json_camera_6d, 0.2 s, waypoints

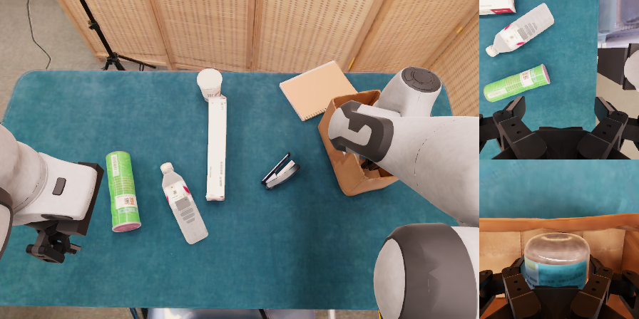R 336 -18 854, 3 39 92, 21 90 -39, 67. L -271 104 526, -2 42 91, -8 90 -42, 85. Camera 823, 0 -38 -92
{"right": {"position": [0.336, -0.018, 0.854], "rotation": [0.977, -0.206, 0.058, 0.212, 0.898, -0.387], "gripper": 0.067}, "left": {"position": [-0.271, 0.104, 0.526], "rotation": [0.997, 0.081, -0.014, -0.079, 0.905, -0.418], "gripper": 0.085}}

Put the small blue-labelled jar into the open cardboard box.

{"right": {"position": [0.336, -0.024, 0.861], "rotation": [0.975, -0.204, 0.092, 0.224, 0.902, -0.369], "gripper": 0.027}, "left": {"position": [-0.271, 0.105, 0.526], "rotation": [0.997, 0.081, -0.014, -0.079, 0.905, -0.419], "gripper": 0.085}}
